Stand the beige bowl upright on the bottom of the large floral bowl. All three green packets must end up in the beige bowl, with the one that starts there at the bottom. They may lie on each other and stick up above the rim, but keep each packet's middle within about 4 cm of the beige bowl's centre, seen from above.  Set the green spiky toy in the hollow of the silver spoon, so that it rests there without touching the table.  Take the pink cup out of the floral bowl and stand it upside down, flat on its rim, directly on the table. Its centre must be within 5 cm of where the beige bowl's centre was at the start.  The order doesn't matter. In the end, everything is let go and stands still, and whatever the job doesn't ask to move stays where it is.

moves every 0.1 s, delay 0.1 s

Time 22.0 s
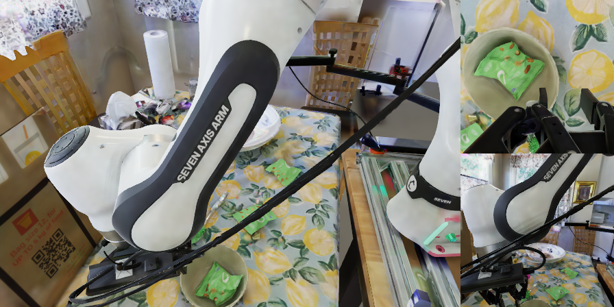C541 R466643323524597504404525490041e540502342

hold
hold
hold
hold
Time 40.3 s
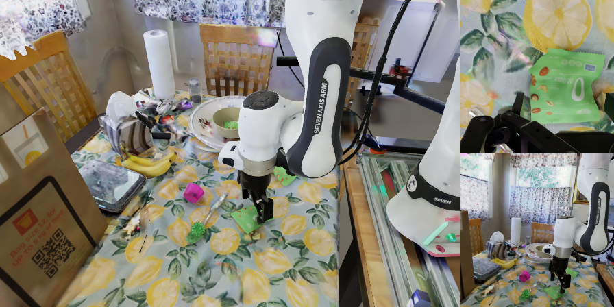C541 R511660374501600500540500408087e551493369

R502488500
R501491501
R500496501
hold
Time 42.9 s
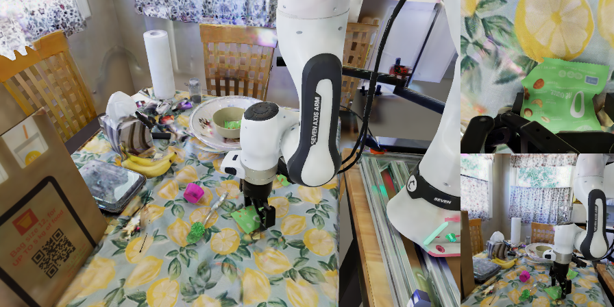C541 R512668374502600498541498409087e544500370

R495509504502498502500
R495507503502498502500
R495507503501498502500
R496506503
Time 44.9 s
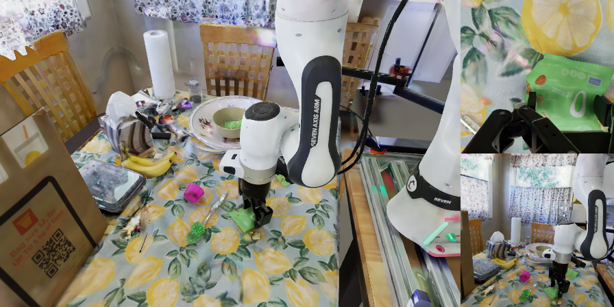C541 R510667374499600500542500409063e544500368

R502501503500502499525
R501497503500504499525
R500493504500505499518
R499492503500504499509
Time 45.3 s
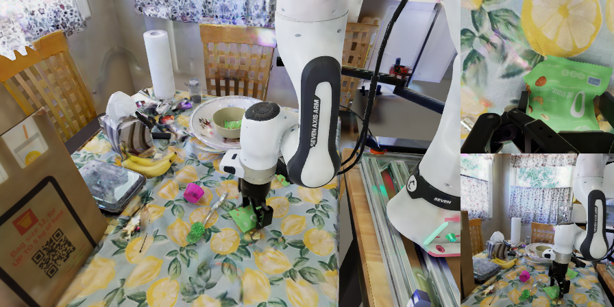C541 R510667375499600500541500409083e544500368

R499492502500503499500
R499492501
R500492500
R500492500
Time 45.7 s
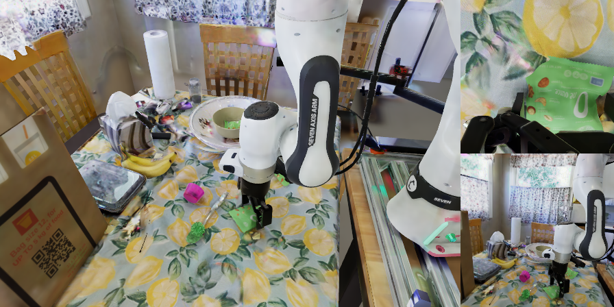C541 R510667375499600500539500408087e544500369

R500492500
R500492501
R500493501
R501495500
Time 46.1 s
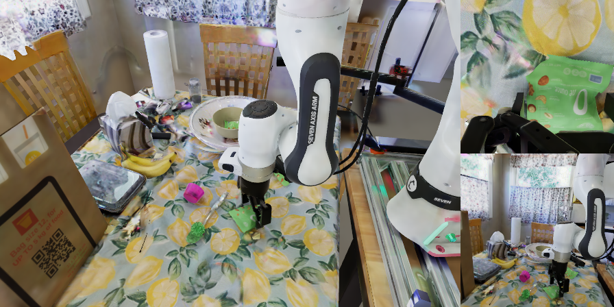C541 R510666375500600500538500408087e545499369

R502498499
R503500498
R503500498
R502500499
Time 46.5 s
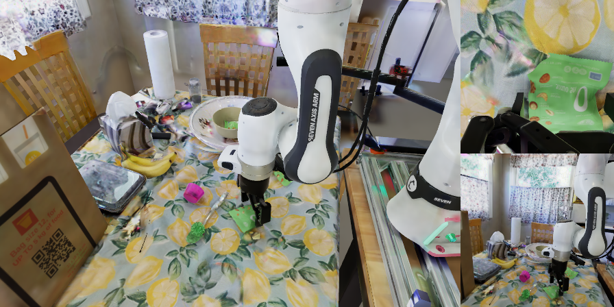C541 R510665375500600500538500407087e546498369

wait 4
R499503501
R499505502
R499508502
R499511503
R499513503
R498516503
R498518503
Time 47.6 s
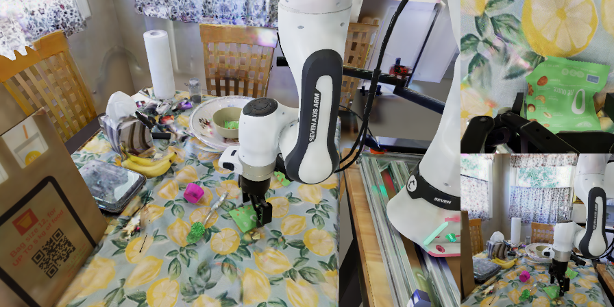C541 R511666375501600500538499407087e546498369

R496519503
R495517504
R494515504
R494513504
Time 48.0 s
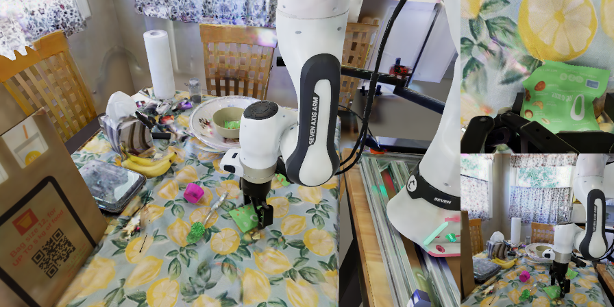C541 R511667375501600499538499407087e544500369

R494511504
R496510504
R497507502
R498504500
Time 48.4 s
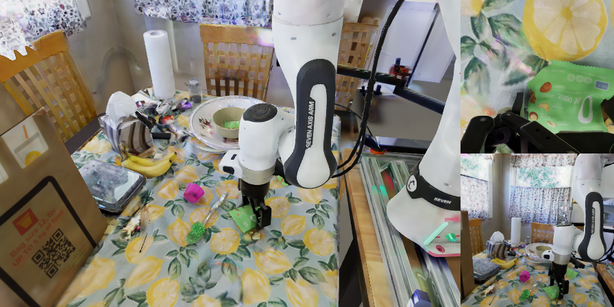C541 R510670376500600499538500407088e543502370

R499502500
hold
hold
hold
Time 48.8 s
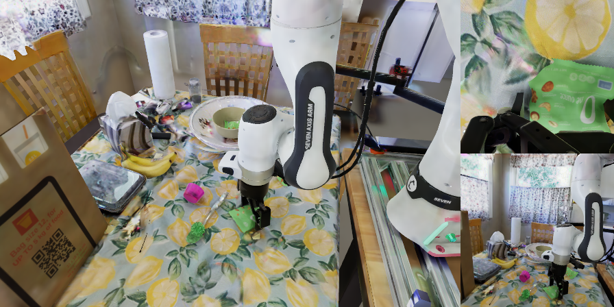C541 R510670376500600500538500408087e542502369

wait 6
R500502499500500500494
R500502499500500500494
R500502499500500500489
R502501501500501499494e500501502
R501501502500501499460
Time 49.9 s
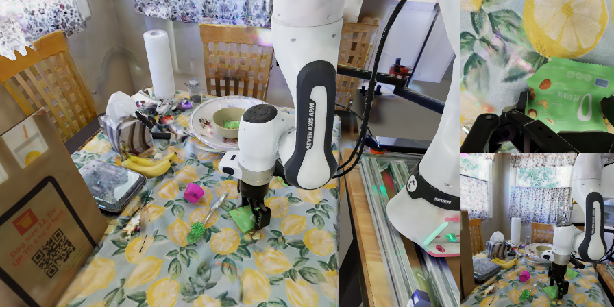C541 R510669375499600500539500408076e542502369

R500500500500500500460
R500500500500500500460
R500500500500500500460
hold
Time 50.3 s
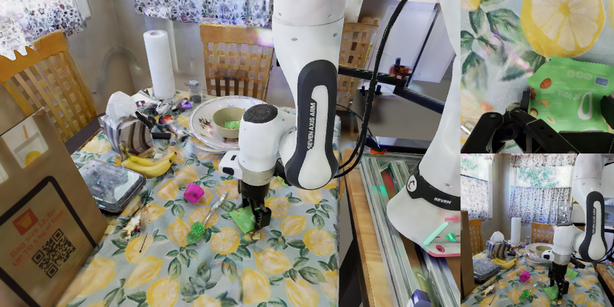C541 R510669375499600500539500408075e543501369

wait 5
R499490506
R499480511
R498460521
R499441530
R500423537
R502412543
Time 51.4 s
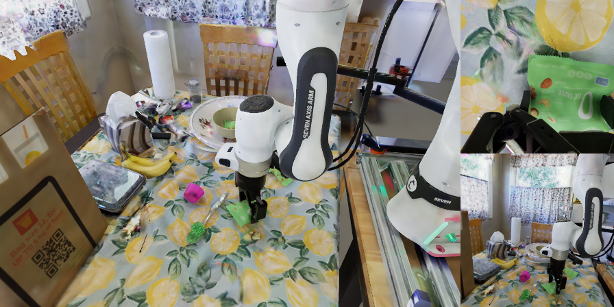C541 R506661380498600499537499407075e551495372

R501415550502503499490
R500423553504508498490
R490445560506518496490
R477464565507527495490
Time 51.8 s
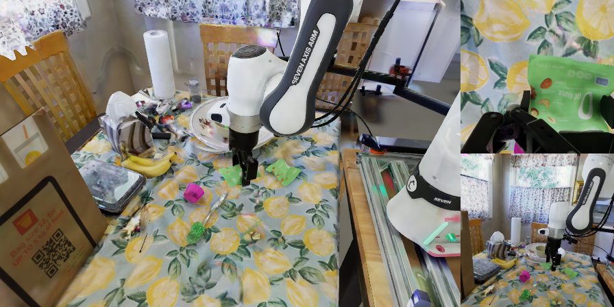C541 R501640397498600502529502404074e565486375

R469480571507535495490
R465491577508539495490
R471498581508540494490
R478502585509541494490
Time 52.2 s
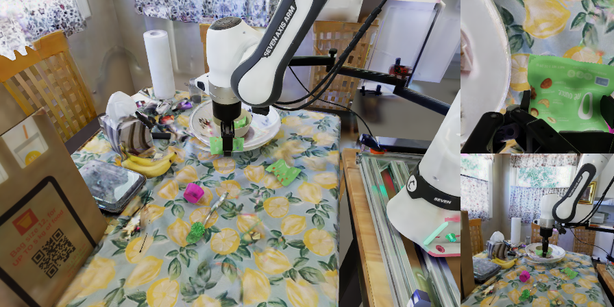C541 R490635419502600508491509401074e563488377

R493502589509542494490
R505501592510542494490
R518499591509542494490
R526497589509541494490
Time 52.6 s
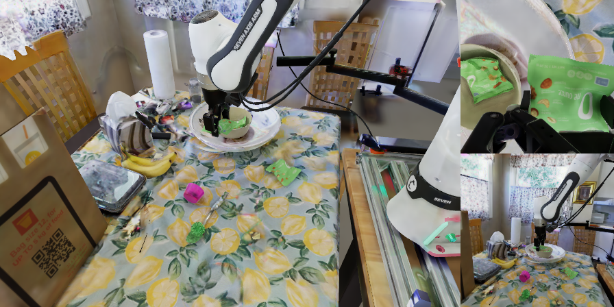C541 R488637442509599514455517412074e556495383

R527500577508538495490
R524504567506535496490
R516517544503523497490
R510527527501514498490
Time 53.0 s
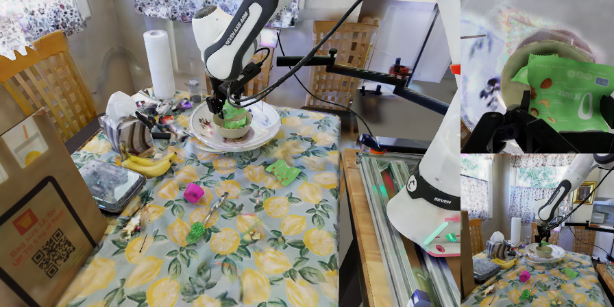C541 R495638466518597518427525436074e551503389

R505529512500507498490
R503527506499504499490
R501519505
R501513504
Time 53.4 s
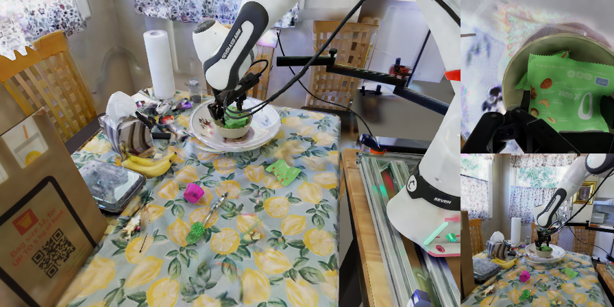C541 R497649469522596517424528442074e547511393

R501504504
R501498504
R500494504
R499493503
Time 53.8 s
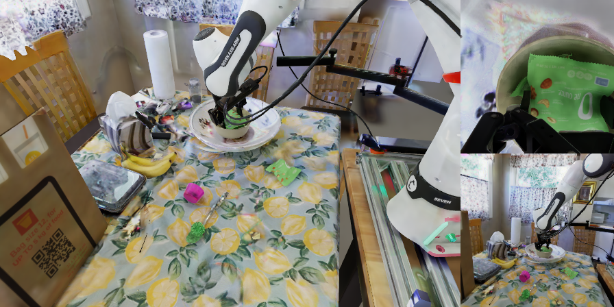C541 R497653470523596517424528442074e546514394

R500493503
R500493503
R500493503
R501494501
R501495499
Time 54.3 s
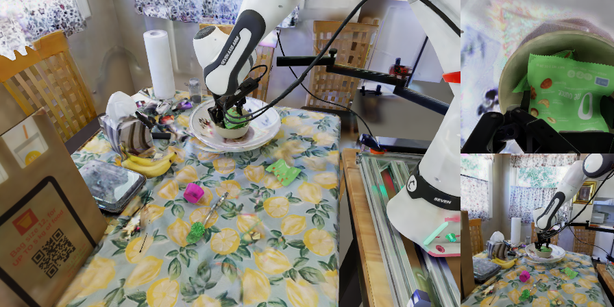C541 R497652471522596517423528443074e546514394

R501496497
R501496497
R501497497
R502497497
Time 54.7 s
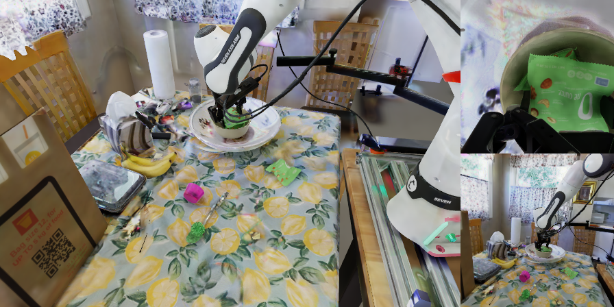C541 R497652471521596517422527443074e546513394

R502498496
R503499496
R503499497
R504500497
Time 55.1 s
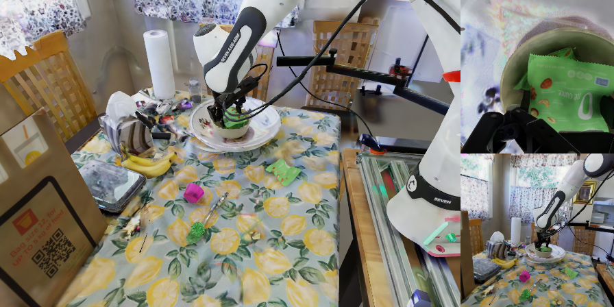C541 R496651471521596516422526443074e547513394

R504500498
R503501499
R502500500
hold
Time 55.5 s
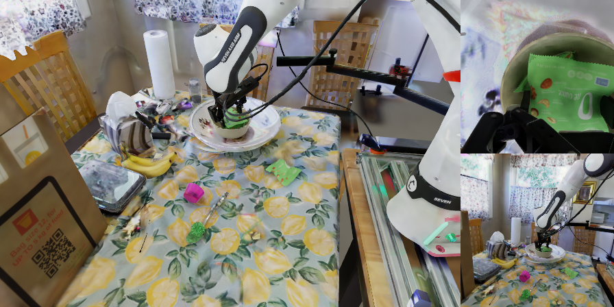C541 R497651470521596516422526443074e547513394

hold
hold
R501500501501500499514
R501500501501500499513
R501500501501500499513
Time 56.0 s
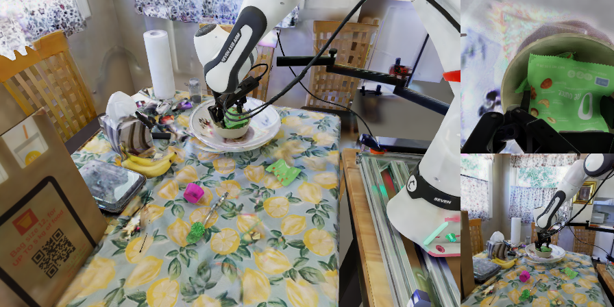C541 R497651470521596516422527443077e547513394

R500500501501500499507
R500488501
R500476501
R500459494500500500500
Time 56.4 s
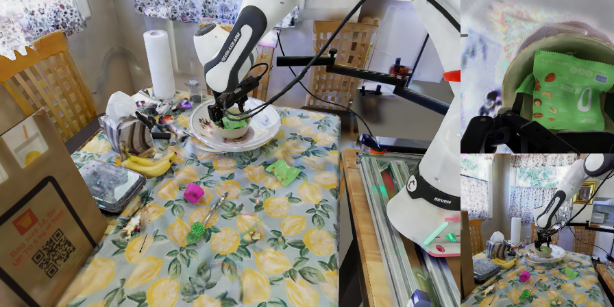C541 R497650470522596516422527443087e547511394

R501446485
R503456457498497503500
R505472431496496506500
R513490411493495508500
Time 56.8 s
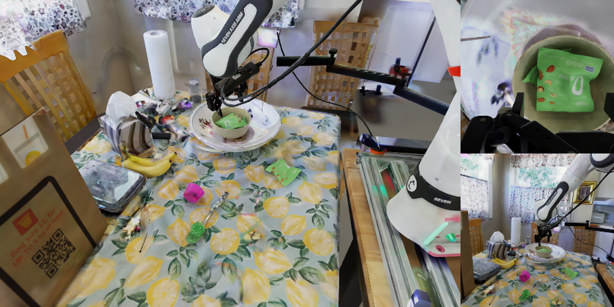C541 R497636463520597515422525442087e552502388

R519502403492495510500
R539506411492496512500
R556505423493496512500
R573504441493496513500
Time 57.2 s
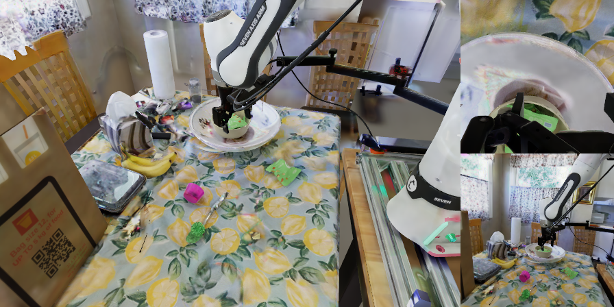C541 R503638439514599508424516437087e559492381

R582503454493496513500
R575513465495497511500
R564524472497498509500
R540534479499498507500
